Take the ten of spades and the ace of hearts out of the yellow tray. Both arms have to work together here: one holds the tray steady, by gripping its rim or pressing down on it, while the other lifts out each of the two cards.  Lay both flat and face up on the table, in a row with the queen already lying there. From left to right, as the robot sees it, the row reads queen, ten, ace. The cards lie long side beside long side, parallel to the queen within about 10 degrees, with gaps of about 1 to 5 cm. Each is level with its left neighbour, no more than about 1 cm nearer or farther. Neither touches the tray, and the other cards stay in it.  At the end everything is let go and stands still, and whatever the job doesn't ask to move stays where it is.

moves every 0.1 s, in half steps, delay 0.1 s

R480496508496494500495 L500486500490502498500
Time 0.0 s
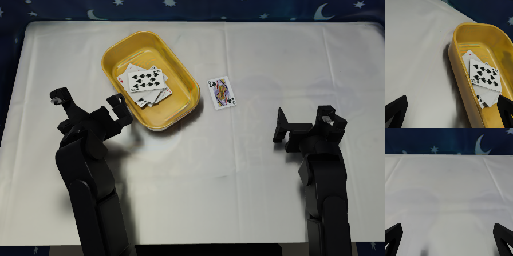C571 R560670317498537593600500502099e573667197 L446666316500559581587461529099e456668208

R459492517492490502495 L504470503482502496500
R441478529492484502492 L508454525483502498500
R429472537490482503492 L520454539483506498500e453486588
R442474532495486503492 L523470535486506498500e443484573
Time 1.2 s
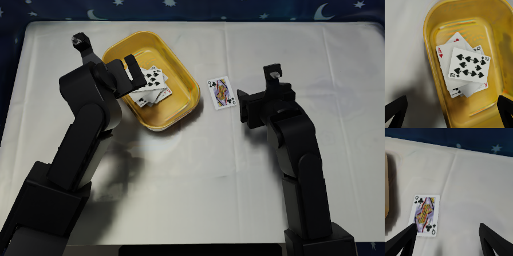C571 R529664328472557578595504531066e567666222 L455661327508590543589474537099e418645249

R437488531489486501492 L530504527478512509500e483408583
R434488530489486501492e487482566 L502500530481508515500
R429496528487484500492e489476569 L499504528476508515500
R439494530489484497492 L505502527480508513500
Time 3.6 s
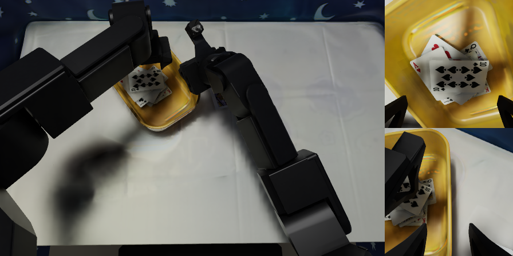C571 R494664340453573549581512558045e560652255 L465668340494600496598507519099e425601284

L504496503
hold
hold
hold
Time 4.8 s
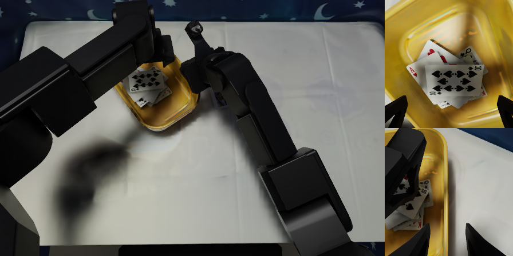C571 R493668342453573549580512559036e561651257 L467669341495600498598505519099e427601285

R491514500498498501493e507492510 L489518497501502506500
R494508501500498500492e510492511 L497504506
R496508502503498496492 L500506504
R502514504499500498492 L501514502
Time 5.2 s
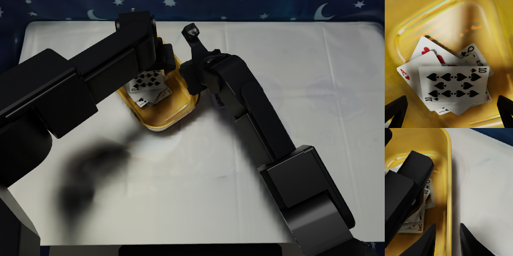C571 R492670342452573548579513560024e562650258 L467674340494600497598507518099e428601285

R497518499499500498494 L501518497e509494504
R496514502 L500520496498502501500e507492505
R496508500499500498492 L491508500500504504500
R495504498499498498495 L497498506
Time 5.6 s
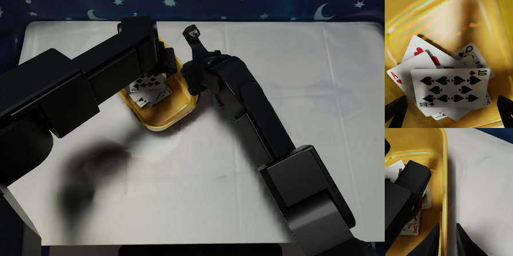C571 R492673343452573548580513559016e562650258 L467677339495600496598506517099e429601286

R495500498500498500494 L497496504
R495500498500500500495 L497498504
R495500498500500500495 L497498504
R495500498500500500495 L497498504
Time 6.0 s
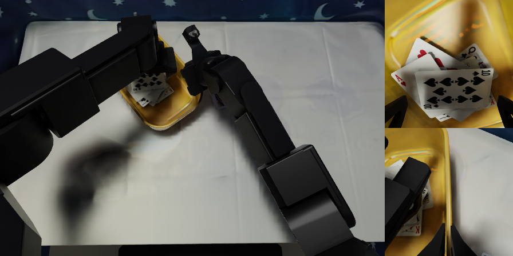C571 R492673343452574548579513559004e562650258 L467677339495600496598506517099e429601286

L496498502
hold
hold
R499502498500500500506
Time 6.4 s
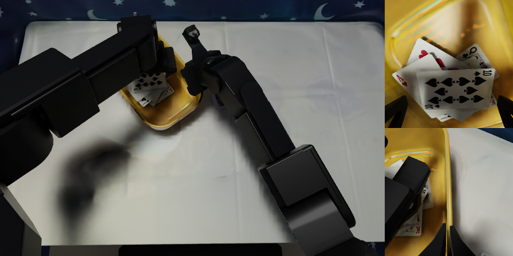C571 R492673343452574548580512559003e562650258 L467677339495600496598506517099e429601286

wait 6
L501506502499498503500
L504510503499496503500
L506514503
L516516501498496501500
L514518497
L512518496
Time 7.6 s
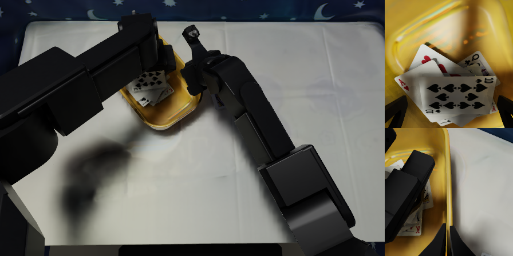C571 R492673343453574548580512559003e562650258 L467677341493600497598507520099e431601286

L507518492
L506520490
L508518489e508500503
L509516491e508498503
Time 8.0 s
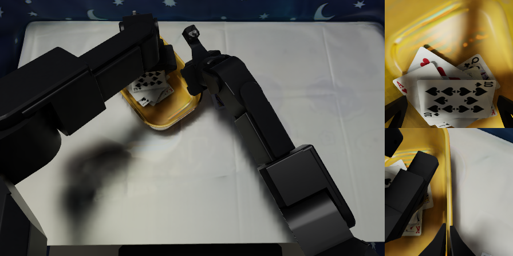C571 R492673343453574548580512559004e562650258 L467679342493600497597507521099e432601286

L507508492
L508502498
L509500500
L508502498
L508502498
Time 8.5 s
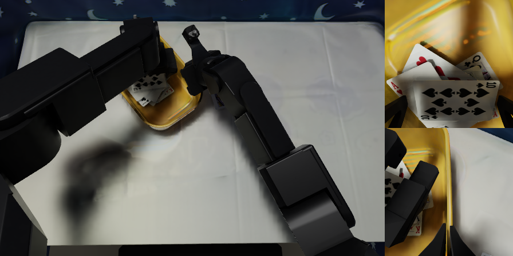C571 R492673343453574548580512559004e562650258 L467680340493600496597507521099e432601286

L504500498
hold
hold
hold
L502502499
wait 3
L500502500500500500495
L500502500500500500495
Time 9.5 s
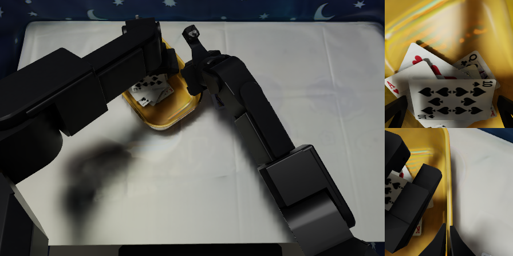C571 R492673343453574548580512559004e562650258 L468680340493600496598507521098e433601287

L500502500500500500492
L500502500500500500492
L500502500500500500492
L500502500500500500492
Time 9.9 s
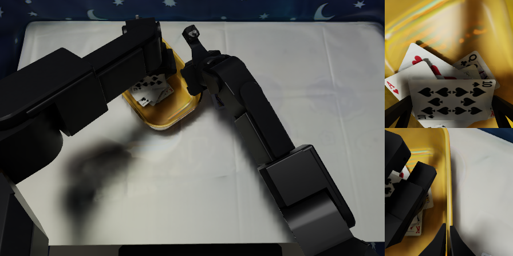C571 R492673343452574548579512559004e562650258 L468680340493600496598507521087e433601287

L499502498500500500492
L499502498500500500492
L500500500500500500495
L500500500500500500506
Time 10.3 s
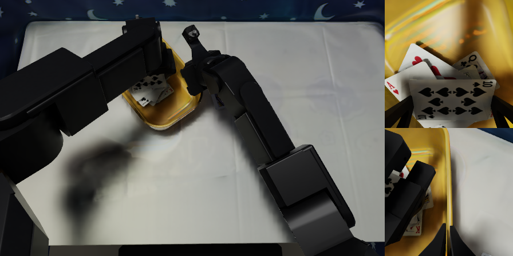C571 R492673343452574548579512559004e562650258 L468680340493600496598507521085e433601287

hold
hold
L500492500
L500484500
L498458501
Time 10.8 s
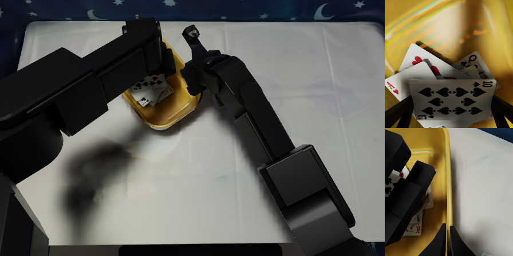C571 R492673343452574548579512559004e562650258 L468680340493600496597508521085e433600287

L497432504
Re511492508 L502416508504504500500
Re512492510 L501418506504504500500
L504438503503506501500
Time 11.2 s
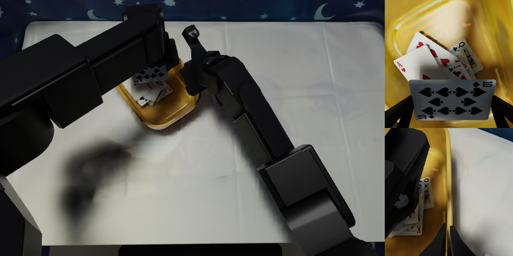C571 R491673343452573548580514559004e562650258 L471668340493600496598507520085e432594288

R511500503501500497514 L498468501e493464504
R508500503499500498509 L489490501e492480502
R506500503500502500505 L484498499
R499496503 L488498502
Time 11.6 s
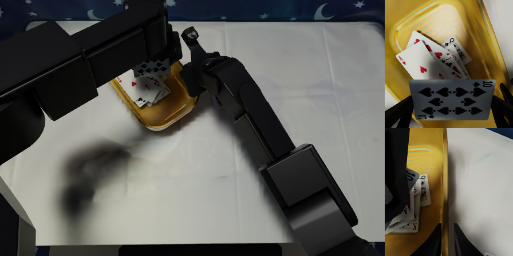C571 R492674343453574548579513559013e563650259 L472663340493600497598507517085e432589289

R496496502 L488498502
R498496501 L487498500
R506472495500500500517 L488498502
R511450487500500500517 L492498502
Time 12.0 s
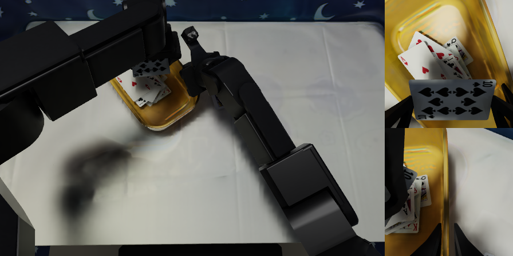C571 R492673342453575547580513559016e563650259 L471663340493600497598507518085e431589289

R515440468510506502515 L514494502504512500500
R517450446515512503506 L530490502508524498500
R511474435512508505500 L533490499508524498500e507478505
R513504421508510503500 L538492498506524499500e514478506
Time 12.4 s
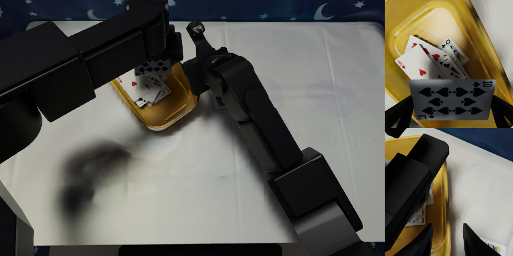C571 R495661338455571555583509556032e565652255 L474662341494600501599506509085e431588289

R520500426512516501500 L542492498507526501500
R509494421511510503500 L546498498508524498500
R508496419511510503500 L558502495506528499500
R513494421513514502500 L564502494506530499500
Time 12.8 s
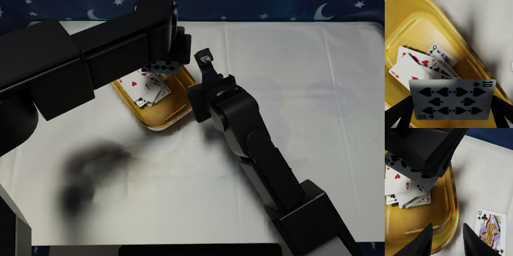C571 R499661326462566564588505547032e567659241 L479661341495600507600506494085e432586289

R511496422511514503500 L562502493505526497500
R507500422510512502500 L555500494505524497500
R507496431510512502500 L550500496505524497500
R502496436506508503500 L546502494505522497500
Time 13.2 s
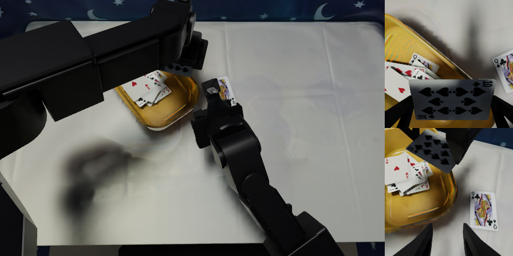C571 R503660313471560574593500537032e567664228 L487661342498599512597505477085e435586290

R502498447505506504500 L542500494505518497500
R502498465504504503500 L532502492502512499500
R500500478 L535502493502512499500
R498502488 L540502495504516498500
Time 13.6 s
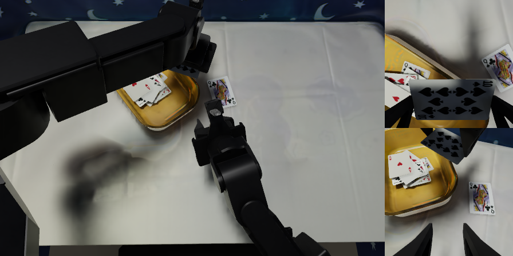C571 R504659306473557578594499533032e567666220 L492661342500599515595505468085e436586290

R497504490 L537502494504514498500
R499504489 L533502494502512499500
R499504489e504500498 L530502493501512497500
R499504489e504500498 L531502495501512497500
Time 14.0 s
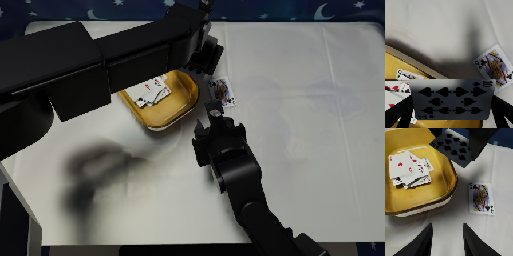C571 R504659306473557578594499533032e567666220 L496661341503599517592504461085e437586290

R498504492 L531502495502512499500
R503504496 L528502497502508499500
R504504498 L522502495
R504502500 L514502497
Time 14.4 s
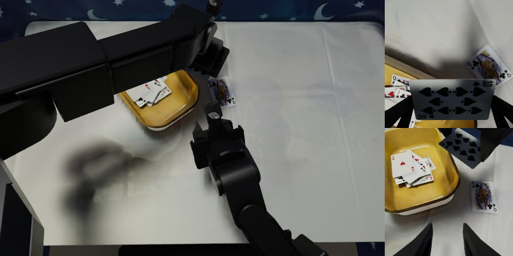C571 R503659305473557578594500533032e567666220 L499661341505598518590504456085e438586291

L514502497
L514502497
L512502496
L506502499
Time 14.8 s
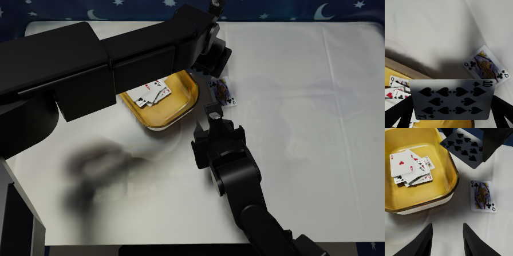C571 R503660305473557578594500533032e567666220 L500661341505598518589504455085e439586291

hold
hold
hold
hold
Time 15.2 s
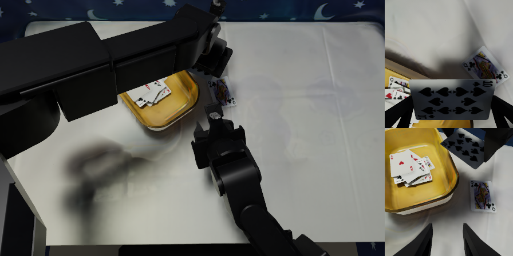C571 R503660305473557578594500533032e567666220 L500661341505598518589504455085e440586291

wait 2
L513500500502508499500
L529500499504516498500
L544500497506526495500
L555500498508532494500
L551504498506530495500
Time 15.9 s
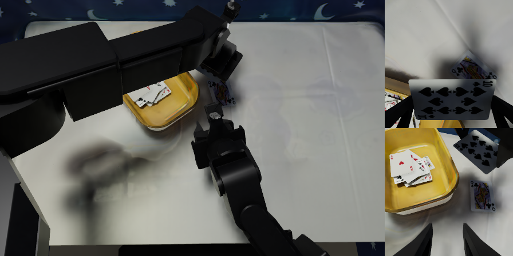C571 R503660305473557578594500533032e567666220 L508661341511597520581503442085e442586291

L549512499505530493500
L546522501505530493500
L538534498503528494500
L537544497503528494500e525536496
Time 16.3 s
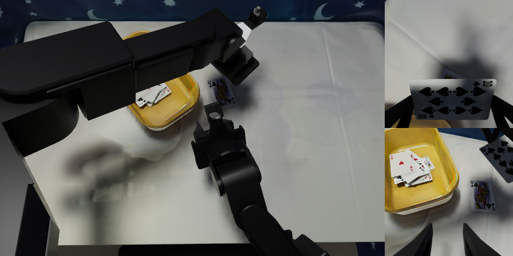C571 R503660305473557578594500533032e567666220 L518662341521596521567502426085e446587292

L535546498503528494500e528538497
L535548498499526489500
L536538504502528490500
L527538508502524495500
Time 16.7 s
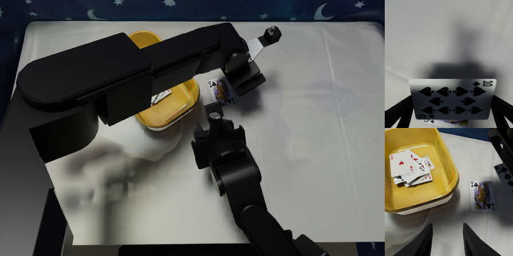C571 R503660305473557578594500533032e567666220 L527670339531593517547500412085e452593291

L520540508501518497500
L513540507501514497500
L501524506
L495522507500500500500
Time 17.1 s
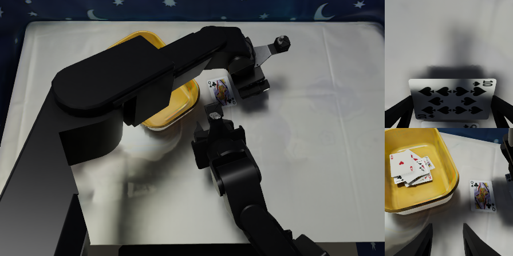C571 R503660305473557578594500533032e567666220 L534676339539591512529500404085e462596290

L496522502
L499528498498502501500
L503526494498506501500
L502522499
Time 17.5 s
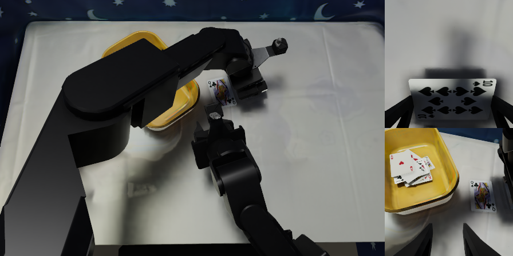C571 R503660305473557578594500533032e567666220 L534679340540591511527500404085e465598290

L498518501500502500500e506518495
L495518498
L502514499495496496500
L504506498
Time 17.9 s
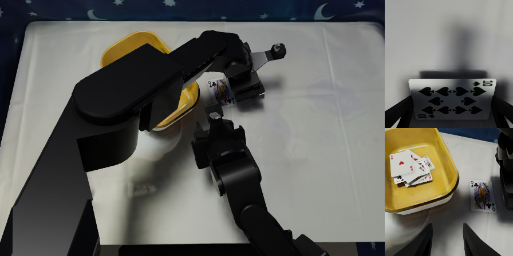C571 R503660305473557578594500533032e567666220 L533683340539591511525501403085e467600289

L504504500
L503504496
L501504497
L503504496
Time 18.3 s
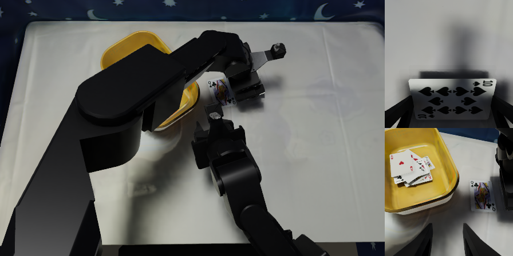C571 R503660305473557578594500533032e567666220 L533683340539591511525501403085e468600289

L503504496
L503502496
L503502496
L503500496
hold
L501502497500500500514
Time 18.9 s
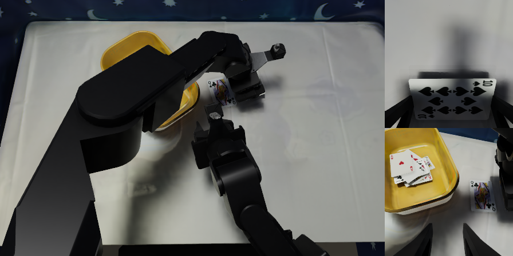C571 R503660305473557578594500533032e567666220 L534683340540591510526500403085e468601289

L498500501500498500508
L499500498
hold
L496498502
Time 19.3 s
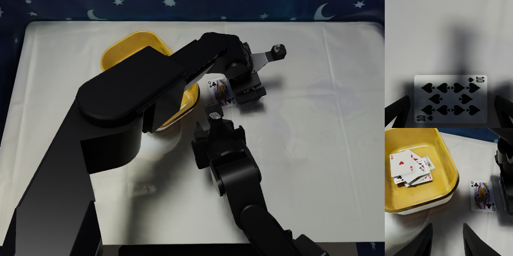C571 R503660305473557578594500533032e567666220 L534684340540591511526500403093e468601288

L496498505
L494500505500500500508
L496500505500500500508
L496500505501498502505
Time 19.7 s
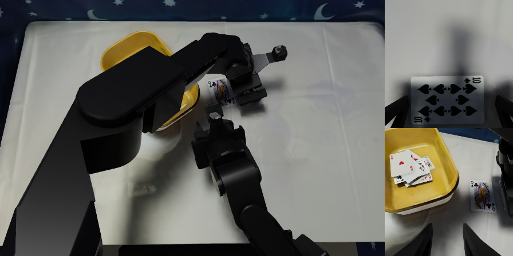C571 R503660305473557578594500533032e567666220 L534684339540591510525499403097e468601288

L496500505
hold
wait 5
L494474501499496503500
L488448499498494505500
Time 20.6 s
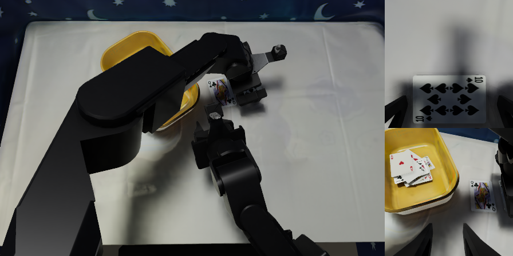C571 R503660305473557578594500533032e567666220 L533684340538592510527500404099e466600289

L472430499499494503500
L460430501501494506500
L449442493497494508500
L475464491
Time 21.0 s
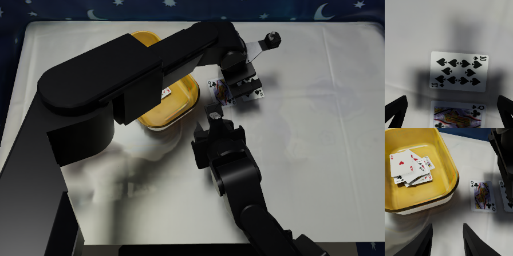C571 R503660305473557578594500533032e567666220 L525674340531594512534501406099e456596291

L473468492498498501500e453494500
L455468492498494505500e442494497
L436462495498492505500
L453476497
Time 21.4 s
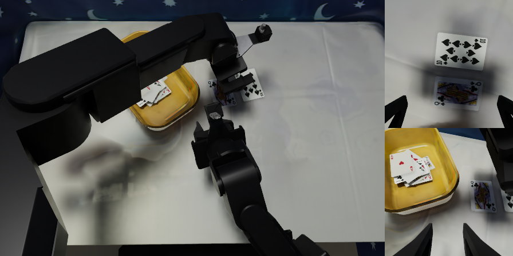C571 R503660305473557578594500533032e567666220 L517668339527596511539500408099e447593291

R496500513496498500500 L462476500499498503500
R493500526490494498500 L453482493497496504500
R494498539492492497500 L430484496497492506500
R497490542 L445486502500492504500
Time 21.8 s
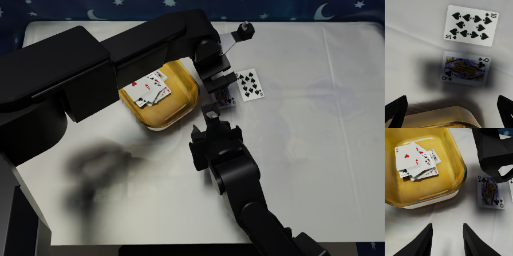C571 R501661305469561573593502537032e567666222 L507666338521597510542500409099e438591290

R503496548493496495505 L454488502500494504500e461500491
R495504555484490495505 L452490491497496506500
R496492579486492494500 L434494494497492506500
R504490559494498497500 L446502496497494504500
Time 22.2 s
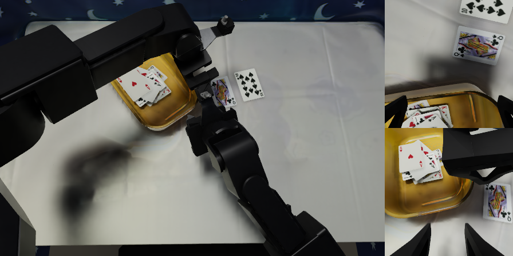C571 R499661312465568565590504544036e567663231 L496664339516598510547501412099e430590288

R497498551491496496500 L449500497497494504500
R489506553484490495500 L443498491497494506500
R491500574484490495500 L427498490495492507500
R496484561494496497500e501466567 L446498496497494506500
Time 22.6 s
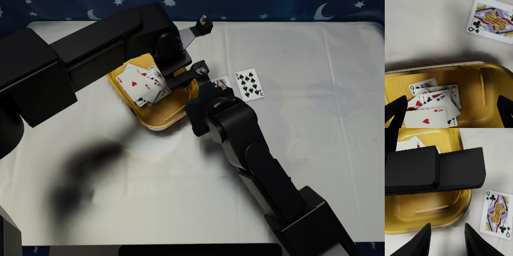C571 R498662320463575555586506550036e567659242 L484664338512599508552501414099e423590286

R495492550491496496507e499464559 L452496498498494505500
R488504547484488495507 L448494496497494506500
R495506559485490492500 L432494495495492507500
R497494551491496496500 L441496499498494505500
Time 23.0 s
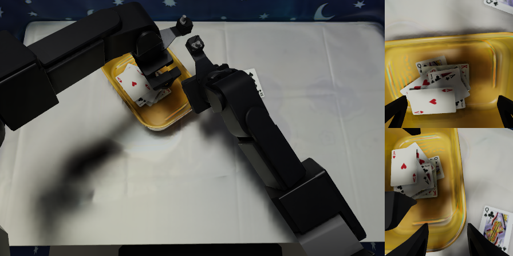C571 R496661329460579546583509555042e567653254 L473664338507600506556501417099e417589284

R497502538491498496500 L459502499498496505500
R490510528489494497500e501468540 L470508498498496505500
R489504531492496497500e502464542 L469510501498496505500
R499498532499496494500 L468510499497496504500
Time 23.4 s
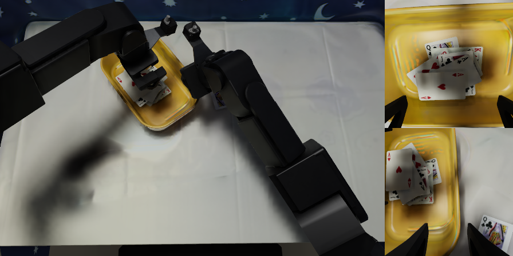C571 R495662334460583538581513557042e566647261 L466665337504600505558501419099e414588282

R504504525497498495500 L468510499497494504500
R506510520495500496500 L472510499497496504500
R501502520496498497500 L474510498497496504500
R499498521e506472529 L476510497497496504500
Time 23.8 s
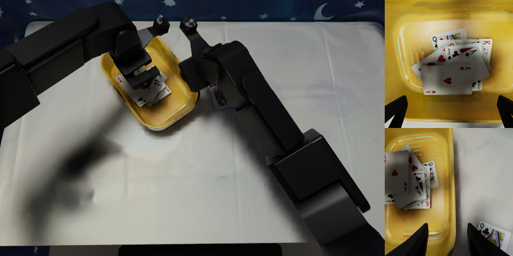C571 R495664337460585536580513559042e566644265 L462666338502600504560502420099e413588282

R498496522496498497500e507470530 L476512497
R507498521499498494500 L478512496497496504500
R505498518 L482510496e498492501
R503498510 L488510495e500492500
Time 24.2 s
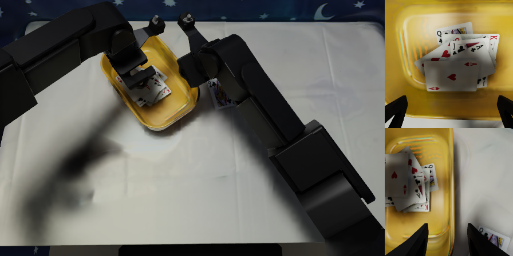C571 R494664339460585533579513560042e567641268 L460667338501600503561502421099e412588281

R502496508 L487504498
R502496508 L494492505
R500496509 L493494504
R500494509 L495496503
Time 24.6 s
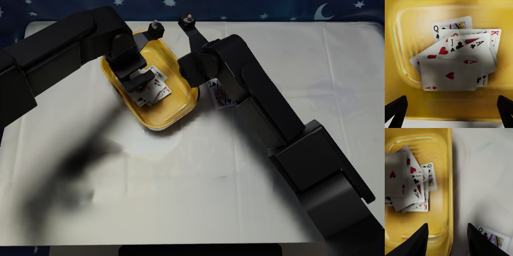C571 R494664339461586533579513559042e567641268 L459668337500600502561501421099e412587281

R501494506 L494498501
L496498500
hold
hold
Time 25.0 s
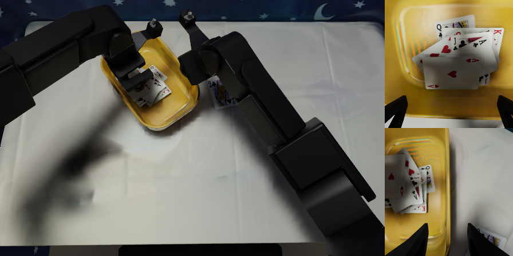C571 R494663340461586534579513559042e567640269 L458668337500600502561502421099e412587281

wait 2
R496512500500498500495 L503508501
R494522501500498500495 L503518501
R494532501499498498492 L503528501
R496532500497498499492 L504532500497500499500
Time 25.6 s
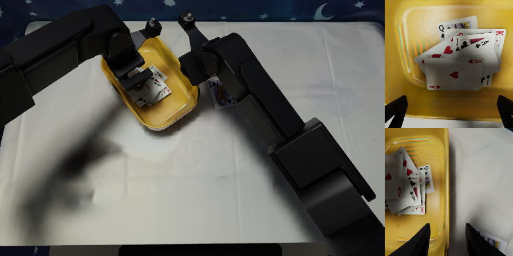C571 R494666341461585534579512560037e567640269 L458668338501600503562502422099e412587281

R495530498497500499492 L509536495
R492520497498500501495 L515530494
R490516494498498501492 L520524494
R490516494498500501492e501498502 L521524496
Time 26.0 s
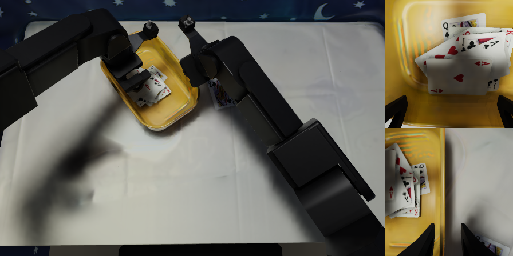C571 R494669342461586534579512561026e566640269 L457672338501600502563501423099e413589282

R493520495498500501492e501496502 L516528496497504499500
R497518499 L515530494
R502512504 L513528495
R501506502500500500492 L515522494
